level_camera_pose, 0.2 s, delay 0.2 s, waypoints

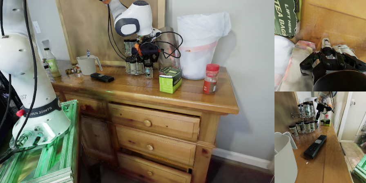R 48 266 836, 8 93 36, -98 0 21, 44. Camera 348, -4 46 88, 100 8 0
R512566459508593536402500521044

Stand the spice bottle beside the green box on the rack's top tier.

R512566459507593537402499520004
